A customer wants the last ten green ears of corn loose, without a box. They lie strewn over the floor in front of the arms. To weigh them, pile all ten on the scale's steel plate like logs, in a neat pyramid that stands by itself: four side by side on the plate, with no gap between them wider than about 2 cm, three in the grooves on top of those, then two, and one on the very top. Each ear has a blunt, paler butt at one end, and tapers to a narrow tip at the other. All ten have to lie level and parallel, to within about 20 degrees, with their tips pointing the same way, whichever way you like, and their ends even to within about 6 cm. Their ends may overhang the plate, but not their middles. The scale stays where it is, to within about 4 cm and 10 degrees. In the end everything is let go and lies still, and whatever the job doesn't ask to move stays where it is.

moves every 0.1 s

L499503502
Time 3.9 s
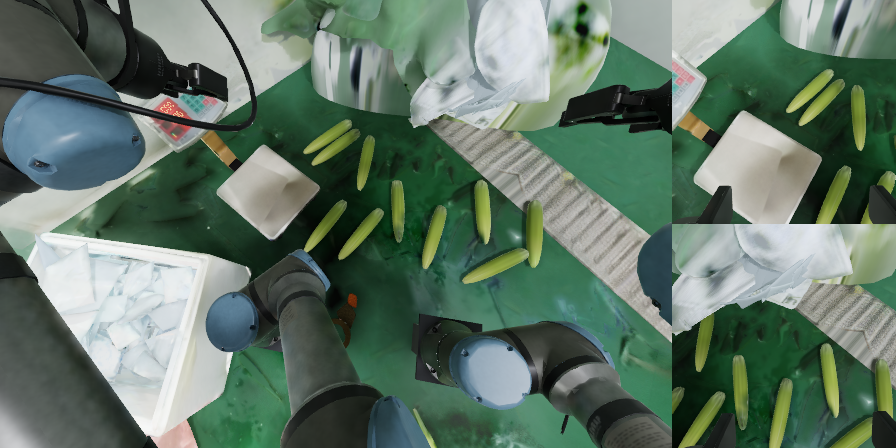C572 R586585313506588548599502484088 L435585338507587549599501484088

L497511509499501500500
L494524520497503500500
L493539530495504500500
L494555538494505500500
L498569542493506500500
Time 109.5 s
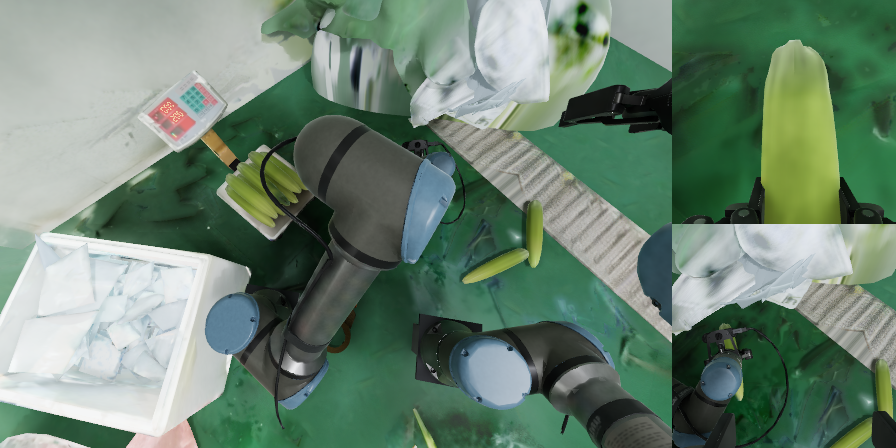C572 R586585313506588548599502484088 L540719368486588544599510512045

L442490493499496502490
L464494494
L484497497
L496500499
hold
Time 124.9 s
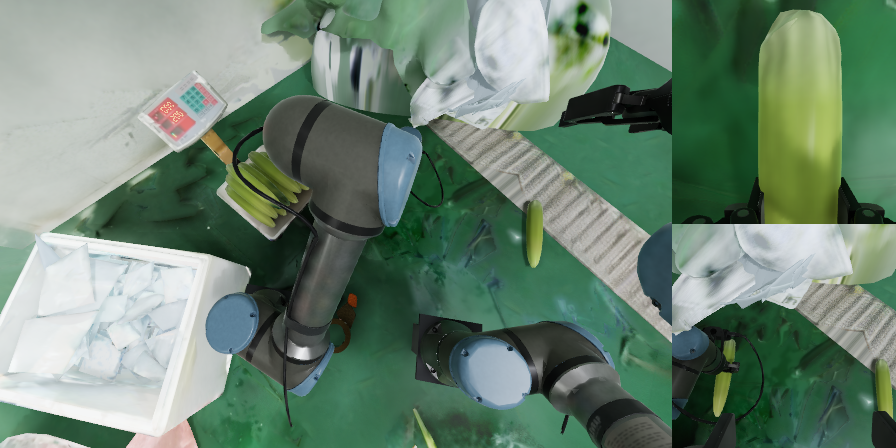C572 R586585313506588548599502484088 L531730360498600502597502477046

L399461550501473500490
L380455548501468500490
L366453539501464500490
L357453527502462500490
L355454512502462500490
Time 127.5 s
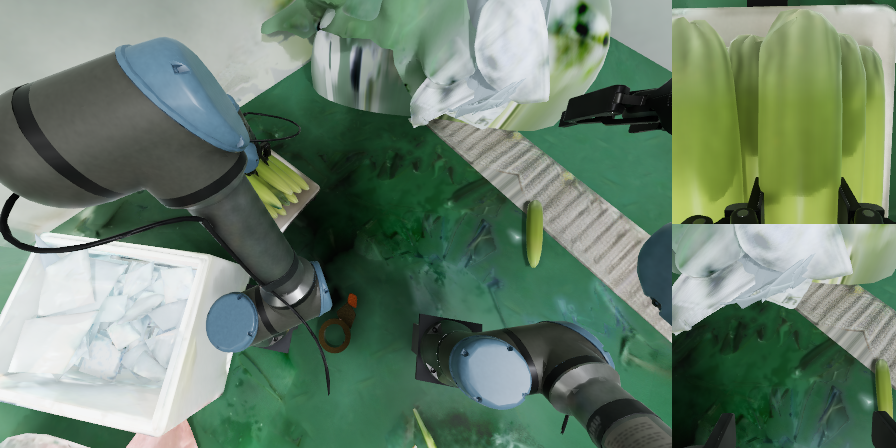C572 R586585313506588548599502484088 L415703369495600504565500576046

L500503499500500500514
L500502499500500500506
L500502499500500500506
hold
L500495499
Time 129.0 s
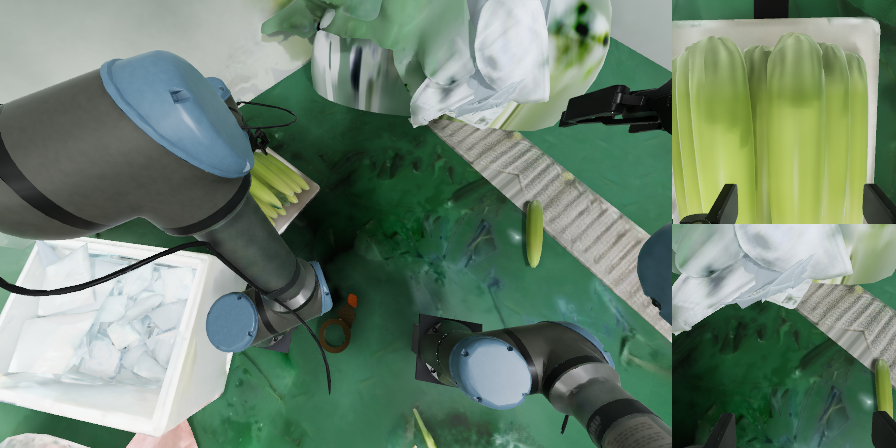C572 R586585313506588548599502484088 L415690368495600503565500576085

L500496501500500500506
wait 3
L500496501501501500500
L499484502502503499500
L497466504504508499500
L496448505506512498500
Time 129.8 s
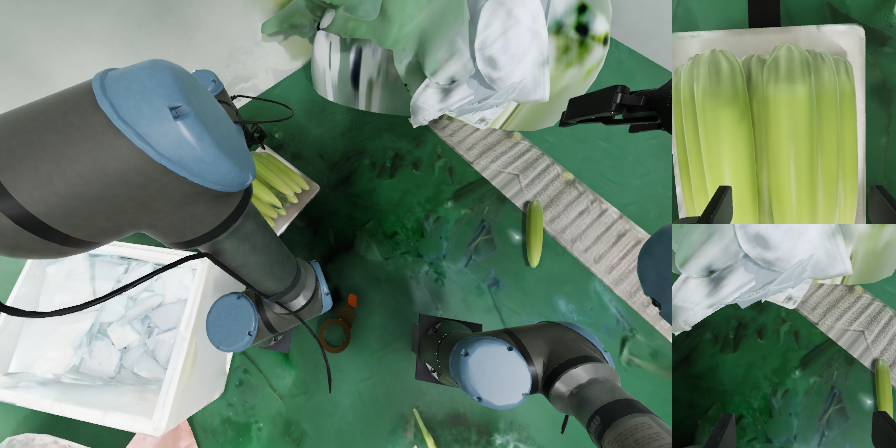C572 R586585313506588548599502484088 L415683369497600506570498572087

L496432505508516499500
L498418501510519499500
L500408495511522500500
L504401488512524501500
L509399481513525502500
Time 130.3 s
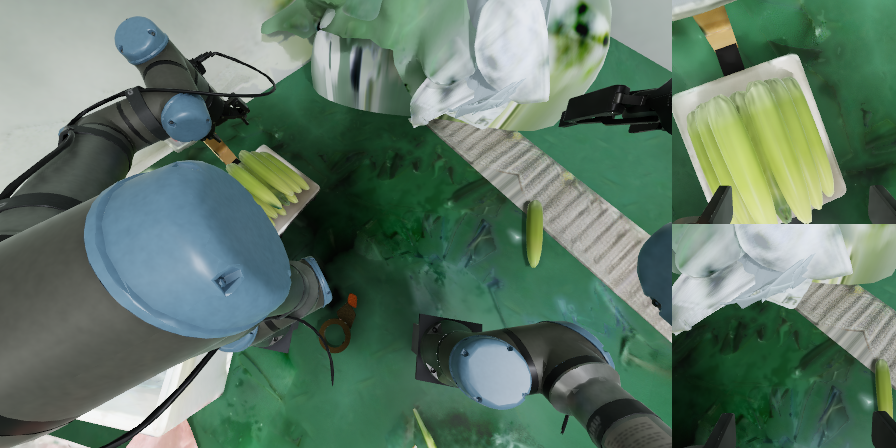C572 R586585313506588548599502484088 L415644367502597522589488545087

L514398473514526504500
L519402467514526505500
L524408462513525507500
L528418459513523508500
L530428458512521508500
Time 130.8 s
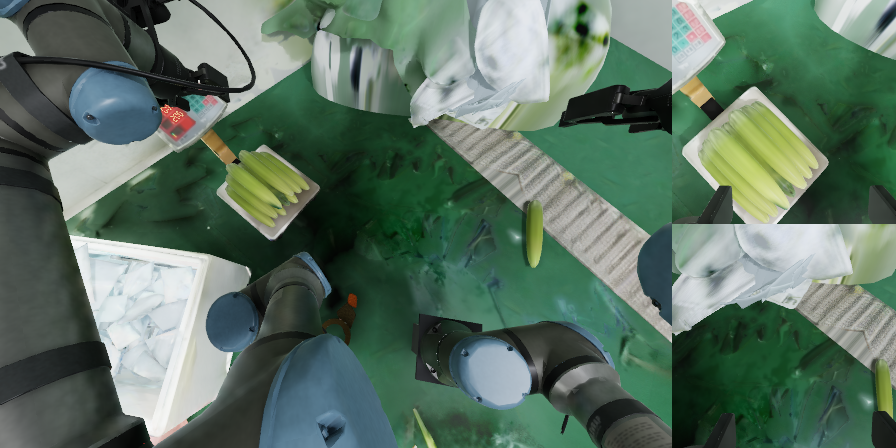C572 R586585313506588548599502484088 L425603351506591540600491505087

L529441461511518508500
L526453466509515507500
L521467474507512506500
L513480483504507503500
L506491493502503502500
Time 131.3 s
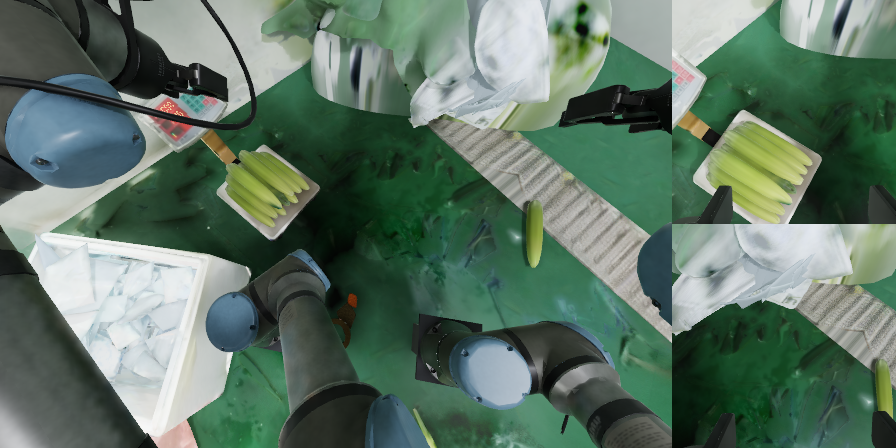C572 R586585313506588548599502484088 L435586339507587549599500485087

L501497498
hold
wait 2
R501502503
R504507510499500499500
R509515522497501498500
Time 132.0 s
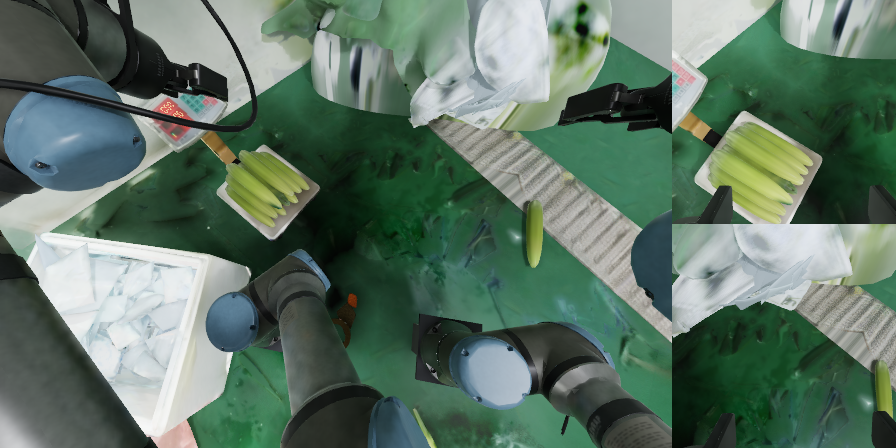C572 R587587315507588547599501484088 L435585338507587550599501485087

R516526533495501498500
R524536543493502498500
R533547549492501498500
R541559552491502497500
R551573551490502497500
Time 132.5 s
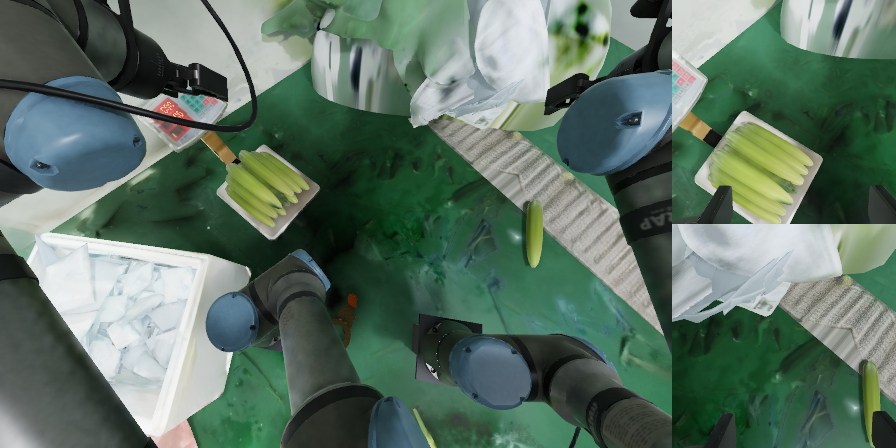C572 R601607335511592536598496481088 L435585338507587550599501485087

R560585546489502498500
R569598538489502500500
R574608527489502501500
R577618514489502502500
R578624500489502502500
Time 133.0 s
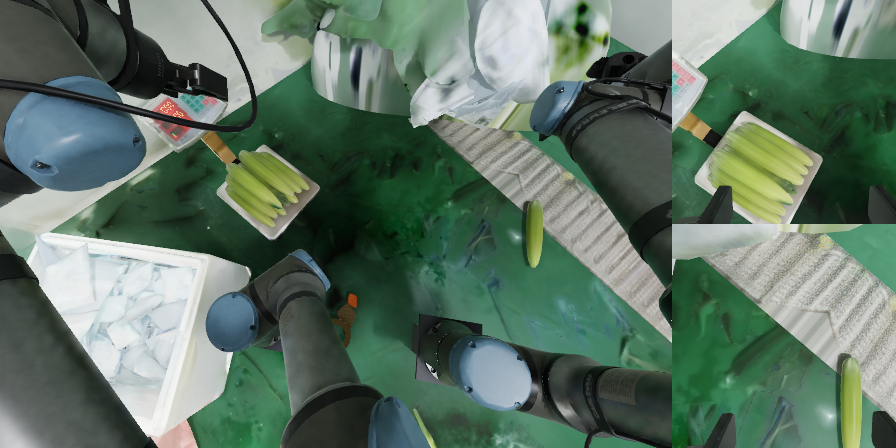C572 R632654348511597519598493479088 L435585338507587550599501484087

R575626486490502503500
R569624473490502504500
R560620462491501505500
R551613455492501505500
R540603452494501505500
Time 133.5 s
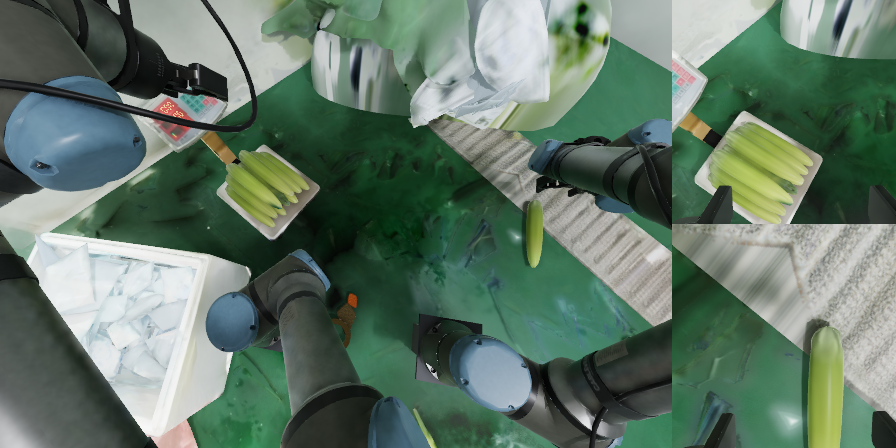C572 R660708333505600505597496478088 L435585338507587550599501484087

R530589453495502505500
R521572458496502504500
R514553467497501503500
R508532479
R503514491
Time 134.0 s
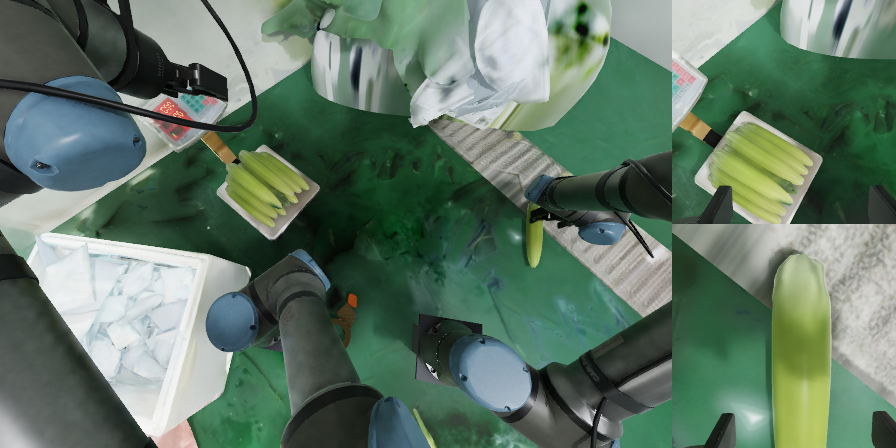C572 R668734317500600500597500476088 L435585338507587550599501484087

R501504498
hold
hold
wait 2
R501507499500500500484
R502512499500501500484
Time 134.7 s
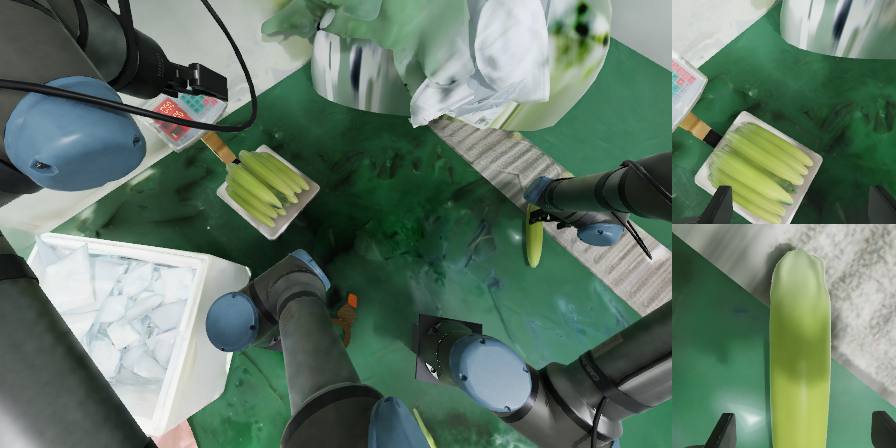C572 R668736317500600500597500476080 L435585338507587550599501484087

R502511499500501500485
R501510500
R501512501
R500516501
R500516501
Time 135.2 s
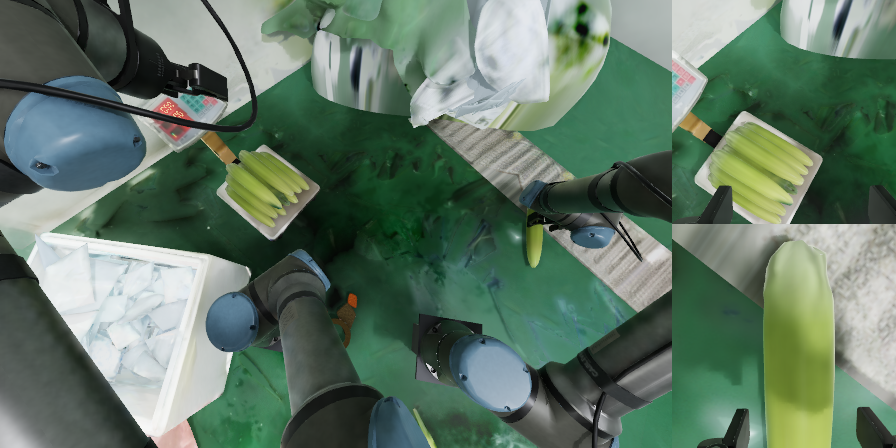C572 R669742317500600500597500476072 L435585338507587550599501484087

R500516500
R500514501
R500511501
R500509500
R500505500500500500492
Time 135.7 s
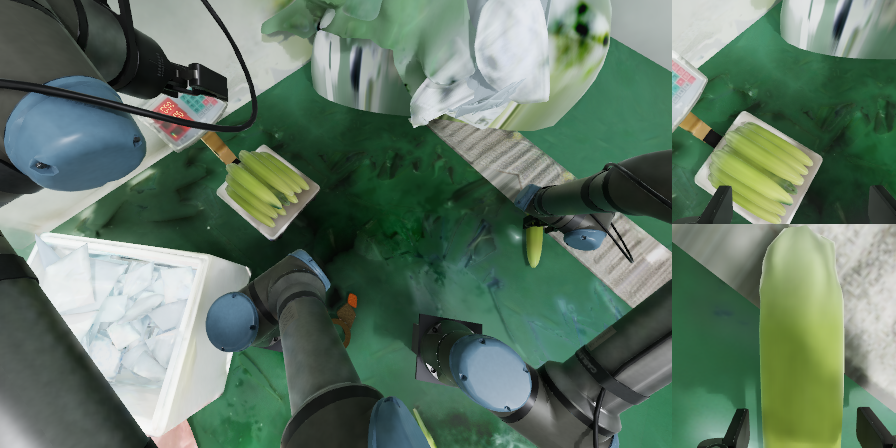C572 R669747317500600500597500475072 L435585338507587550599501484087

R500501501500500500492
R501497501500500500484
R501496501500500500492
R501495501500500500460
R501495501500500500466
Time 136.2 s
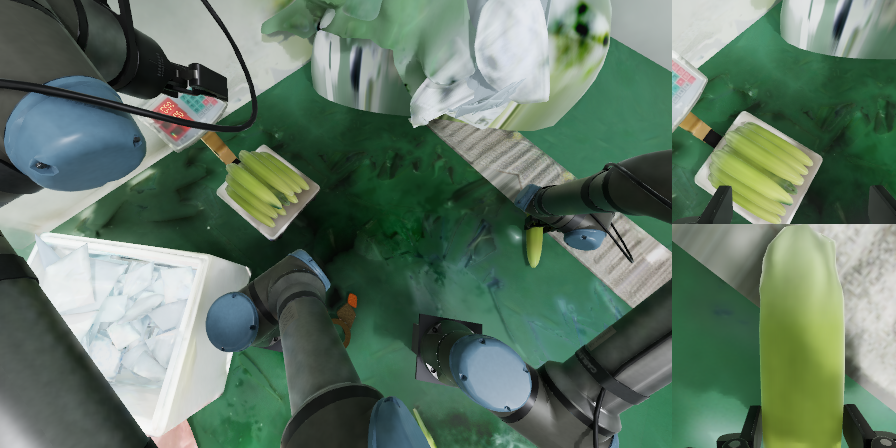C572 R669747317500600500597500475051 L435585338507587550599501484087

R501494501500500500466
R501493501500500500476
R501488501500500500477
R500485501500500500477
R500482501500500500477
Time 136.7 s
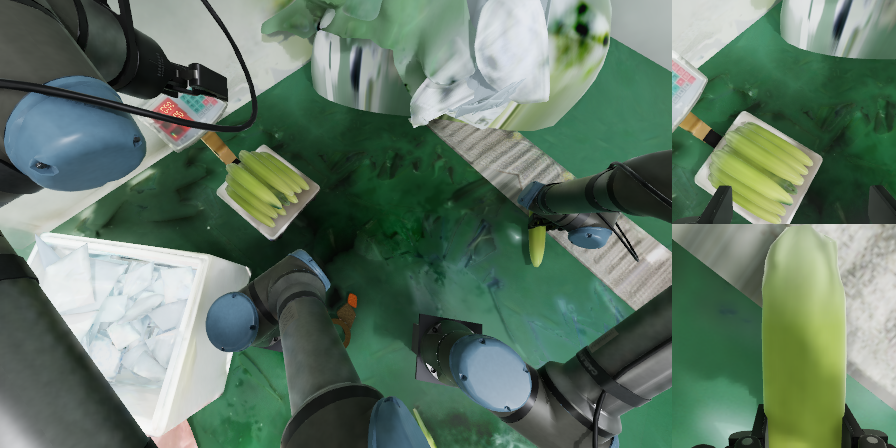C572 R669743317499600499597500475045 L435585338507587550599501484087

R500482501
R501481501
R500481501
R500482500
R500488500
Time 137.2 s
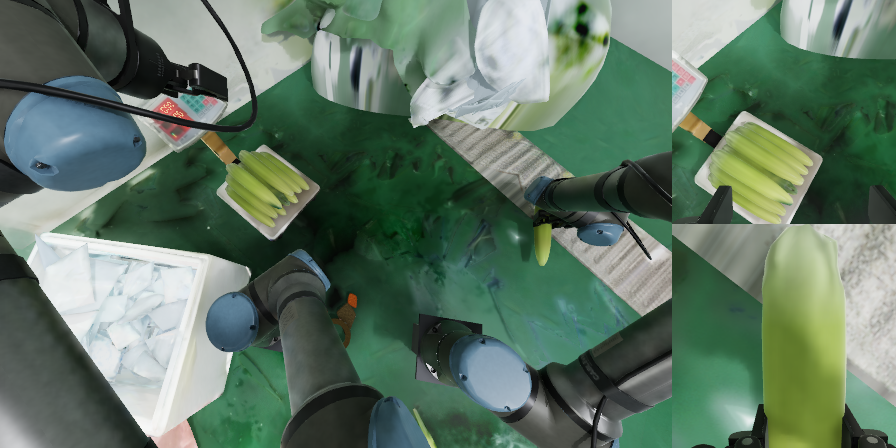C572 R669736317499600499597500475045 L435585338507587550599501484087

R500494501
R501498501
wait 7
R494498503500499499490
R478491512501496500490
R453481524501492500490
